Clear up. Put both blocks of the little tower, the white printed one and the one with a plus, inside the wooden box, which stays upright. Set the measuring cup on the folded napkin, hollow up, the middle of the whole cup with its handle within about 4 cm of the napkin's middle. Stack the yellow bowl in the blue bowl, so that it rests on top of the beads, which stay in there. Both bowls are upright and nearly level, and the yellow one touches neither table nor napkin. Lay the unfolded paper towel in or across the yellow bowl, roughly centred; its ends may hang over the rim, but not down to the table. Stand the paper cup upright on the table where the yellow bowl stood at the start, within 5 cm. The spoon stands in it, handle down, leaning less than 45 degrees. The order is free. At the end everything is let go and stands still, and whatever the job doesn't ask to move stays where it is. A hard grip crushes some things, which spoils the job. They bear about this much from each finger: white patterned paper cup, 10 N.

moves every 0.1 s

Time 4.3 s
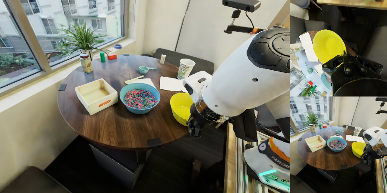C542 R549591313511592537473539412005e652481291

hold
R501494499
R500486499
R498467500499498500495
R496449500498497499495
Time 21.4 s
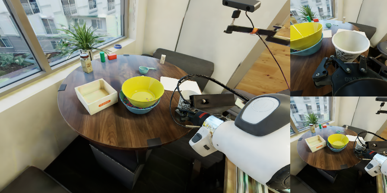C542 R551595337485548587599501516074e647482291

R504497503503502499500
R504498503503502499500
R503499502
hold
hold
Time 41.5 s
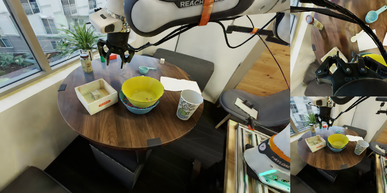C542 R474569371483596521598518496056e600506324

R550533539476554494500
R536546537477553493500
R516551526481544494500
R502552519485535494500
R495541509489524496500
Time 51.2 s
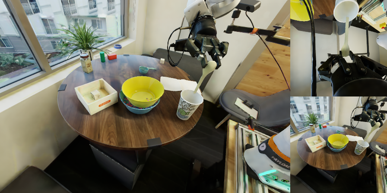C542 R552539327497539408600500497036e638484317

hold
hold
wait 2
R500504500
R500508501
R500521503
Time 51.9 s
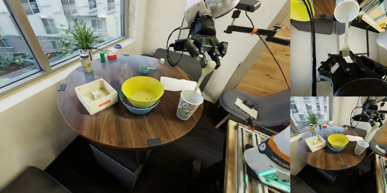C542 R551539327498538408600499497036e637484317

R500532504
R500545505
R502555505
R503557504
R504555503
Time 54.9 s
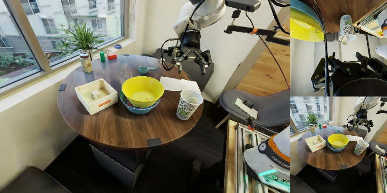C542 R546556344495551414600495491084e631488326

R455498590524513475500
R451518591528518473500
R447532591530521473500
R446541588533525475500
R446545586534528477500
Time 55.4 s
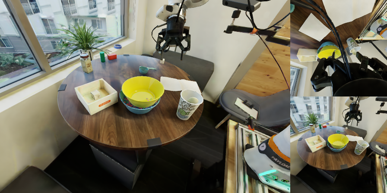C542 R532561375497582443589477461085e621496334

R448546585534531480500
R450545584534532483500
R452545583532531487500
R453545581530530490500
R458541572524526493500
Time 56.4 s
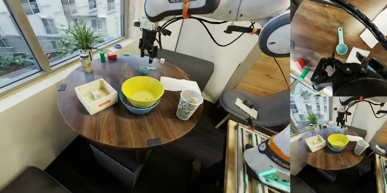C542 R508583417499600499554500416085e601514340

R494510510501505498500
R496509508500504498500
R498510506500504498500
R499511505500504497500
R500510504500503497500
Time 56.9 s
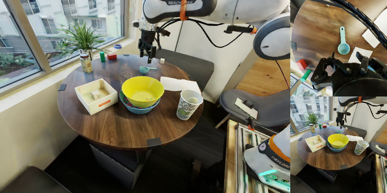C542 R507585419499600500551500414085e600517341

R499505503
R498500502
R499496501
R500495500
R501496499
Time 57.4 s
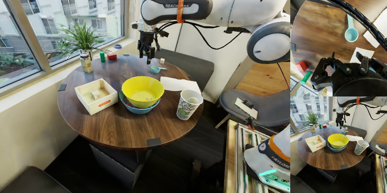C542 R506585420501600500550500414085e598519342

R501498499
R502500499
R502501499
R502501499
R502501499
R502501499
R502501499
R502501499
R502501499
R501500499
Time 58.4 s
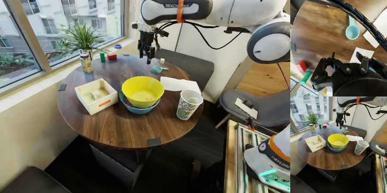C542 R507586419501600500550500414085e598519342

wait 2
R500498499
R507498500
R513498501500499501500
R531498505500496501500
R546498507500493501500
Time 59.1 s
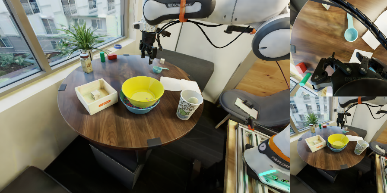C542 R511586420502600500551500414085e601516341

R555499508499491501500
R557498505499491501500
R545498501499493502500
R532499498500494502500
R517500496500496502500
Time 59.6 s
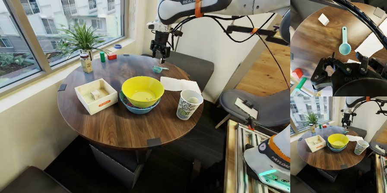C542 R528585423502600499557498418085e610505339

R507501496501497502500
R501501498
hold
R497500501
R496499501
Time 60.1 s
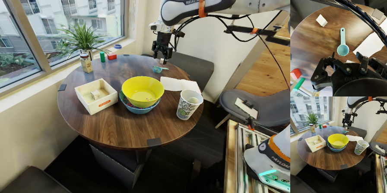C542 R530585422501600499558499418085e612502337

R496499501
R497499500
R498499500
hold
hold
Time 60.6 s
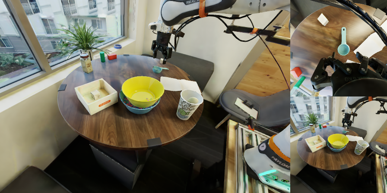C542 R529585422500600500559500419085e612502337

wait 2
R500505500
R499510500
R499523500
R498534500500499500500
R498538500
R497539501
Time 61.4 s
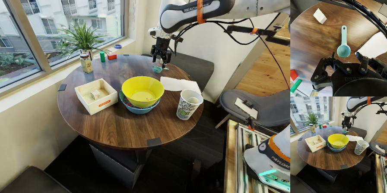C542 R529593421500600500560500420085e612502337

R497531503
R497523504
R497513505
R497507505
R497504505499500500460
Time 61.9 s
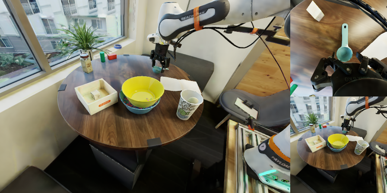C542 R529599421500600500560500420084e611503338

R498504505499500500460
R498504505499500500460
R497504505499500500460
R497503504500500500460
R497500503500500500460e497504503
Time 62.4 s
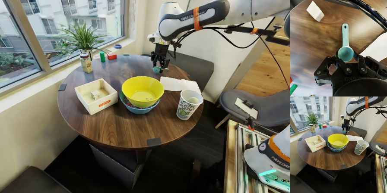C542 R529599421500600500560500420063e611504338

R497500503500500500460
R497500503
R497500503
R497500503
R497500503
R497493503
R497485502
R492469493499504499490
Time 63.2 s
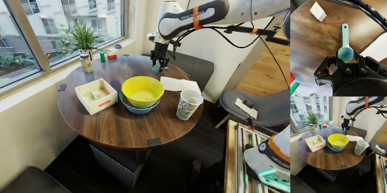C542 R528597422499600501560501420063e611504338

R487456483499508499490
R474448465498527499490
R463446449499544499490
R456451438499557499490
R455459437499562498490
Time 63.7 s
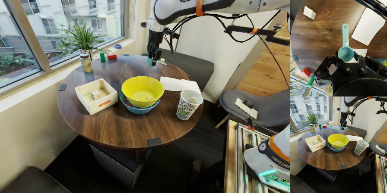C542 R515581409498600501524501403063e609503334

R471473454499548498490
R474489462499546498490
R474502466498546498490
R474522470498546498490
R472538471498544498490
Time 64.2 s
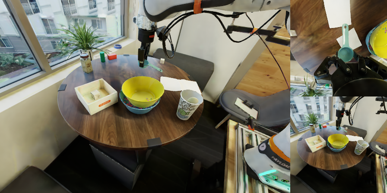C542 R503579395500600501468501405063e604504328

R478546479498531499490
R483547487499519500490
R491540494499511501490
R497533497499507501490
R501523497499505501490
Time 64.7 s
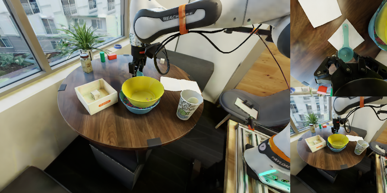C542 R497594391501600501451501413063e598509328

R502515495499504501490
R502507494499504501490
R502503493499504501490
R502501493499504501490
R502501493499504501490
R503501493499504501490
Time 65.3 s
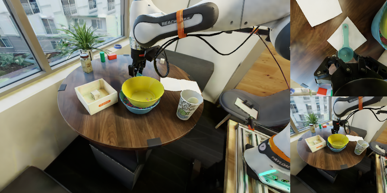C542 R497598392501600501451501413063e597510328

R503501493499504501490
R504500494499503500490
R504498495
R504498496
R503498497
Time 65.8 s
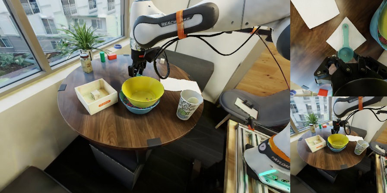C542 R497598390500600500448501415063e597509327

R503498498
R501498500
hold
hold
hold
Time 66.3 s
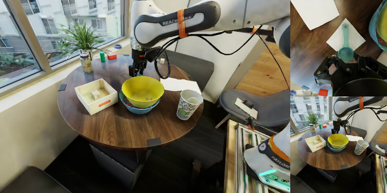C542 R498598390500600500448500415063e598509327

hold
hold
R500500500500500500514
R500500500500500500511
R500500500500500500511
R500500500500500500506
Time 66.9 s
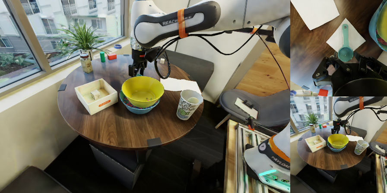C542 R498598390500600500448500415074e598509327

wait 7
R500492501
R500485501
R504467506500500500480
R509452512500500500480
R524450531502509499483
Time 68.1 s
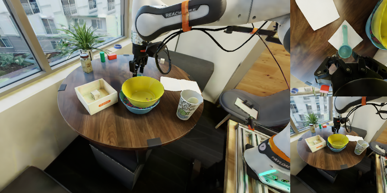C542 R499590391499600501447500415057e600507327

R537455548505518498493
R549469564508529498500
R556480572510537498500
R557491576512543499500
R556498577514546500500
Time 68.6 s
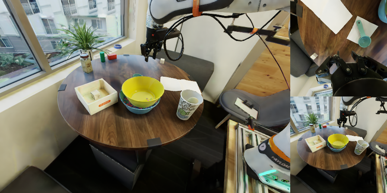C542 R516578416501599510417507444054e605503329

R552505579516548502500
R549510579516548504500
R544515580516545505500
R541520582516542506500
R533521575514534505500
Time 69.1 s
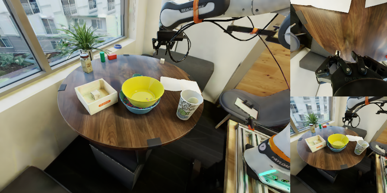C542 R535580444505597525400505501054e606504333

R527521567512527504500
R516516550509518502500
R507511538507512502500
R498505524504507501500e495515515
R494503516503503500500e496512512
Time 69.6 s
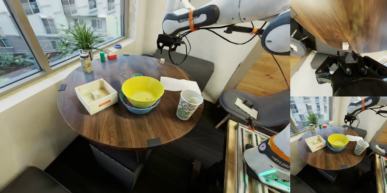C542 R543585458507595532403500522054e605508338

R492501511
R493501510
R494502509
R495503509
R496503508
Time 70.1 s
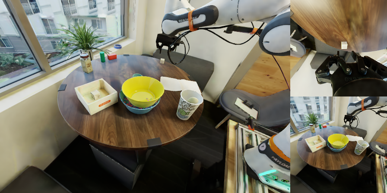C542 R542585460507594533403500523054e605509339

R498502506
R499501503
hold
R501498498
R501498497
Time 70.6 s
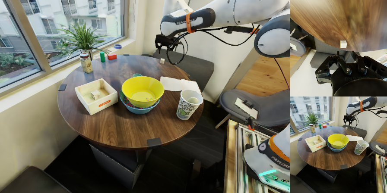C542 R541586461508594534403500522054e604511340

R502499497
R502499497
R502500498
R501499498
R501499498
R501499498
R501499498
R501499498
R501499498
R501499498
R501499498
R501500498
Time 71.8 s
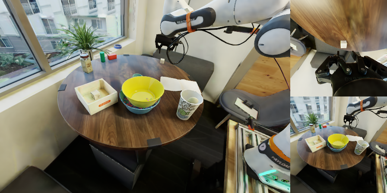C542 R541585461508594533403501523054e604511340

R501501498
R501501498
R501501498
hold
hold
hold
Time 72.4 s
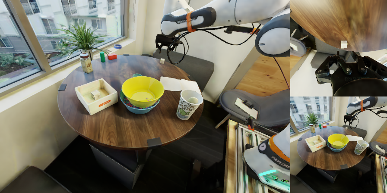C542 R542586461509594533403501523054e604511340

hold
hold
hold
hold
hold
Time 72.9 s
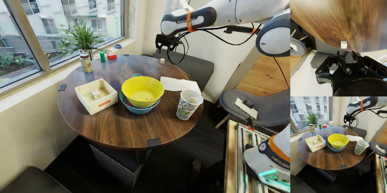C542 R542586460508594533403501523054e604511340

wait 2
R500505502
R500510502
R500521502500498501500
R500531502501496501500
R499536502501495501500
R499536503500495500500
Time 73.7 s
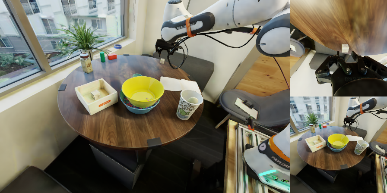C542 R542592460508594533402500521054e604511340

R499527504500495500500
R498520506501496500500
R498512507501497501500
R498508508
R498505508501498501460
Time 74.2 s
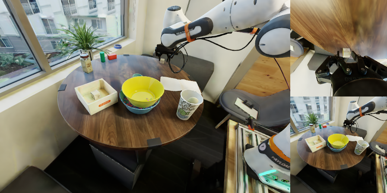C542 R543599459507594533402501518052e604511340

R497504508501498501460
R497504507500499501460
R498504507500499501460
R498504507500499501468
R498504506500499501470
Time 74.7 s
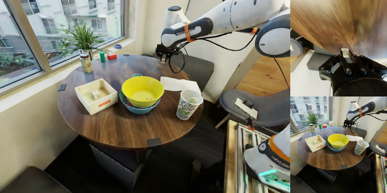C542 R543599460506594534401501517029e604511340

R497504505500500500470
R497504503500500500470
R497504502
R497504502
R497504502
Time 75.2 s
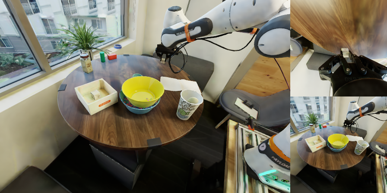C542 R543599461506594534401500517029e604512340

R497504501
R498496500
R498488499
R492473488499500500490
R486458477498499500490
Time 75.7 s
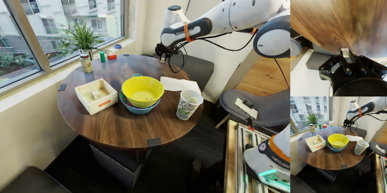C542 R541597461505594535401500516029e603511340

R473452453497495499490
R464451433496492498490
R460454418495489497490
R461458412495487496490
R466462412495485495490
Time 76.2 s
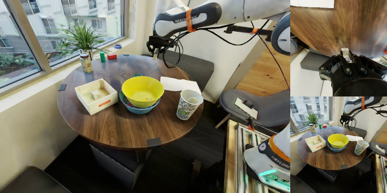C542 R522583439501595531400500504029e603506332

R470464413495484495490
R473465415496483495490
R473465416496482495490
R473465416496482495490
R473464417496481496490
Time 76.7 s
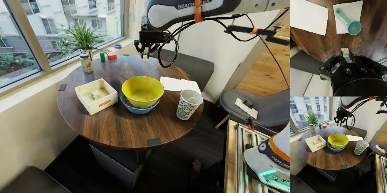C542 R504574409496597524402501480029e604501322

R471463420497481496490
R470462422498481496490
R467467424498481496490
R463473425499481496490
R458486428499481497490
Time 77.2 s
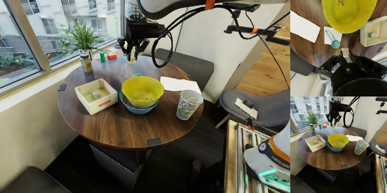C542 R488564378491598518410500456029e603500316

R452498431499482497490
R448516436499483498490
R444528440499484498490
R444536446500486498490
R443539450500488499490
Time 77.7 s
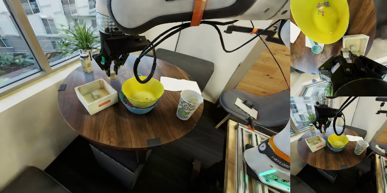C542 R469573354489599513422499437029e593509313

R453538461501491499490
R462536470501493499490
R475534482501496500490
R484531490e488520501
R491526495
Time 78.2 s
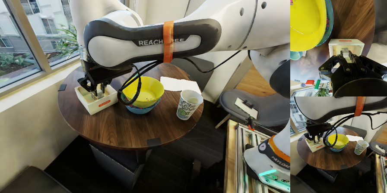C542 R457590344489599510427499432029e583523312

R495522498
R499514501503500500490
R502508501504500500490
R503501500504500499490
R504500500504501499490
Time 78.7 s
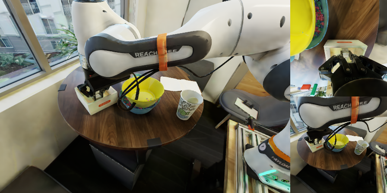C542 R455596344487599509427497431029e582525312

R505500500504501499490
R505500500504501499490
R505500500504501499490
R505500500504501499490
R505500500503501499490
R505500499
R506499499
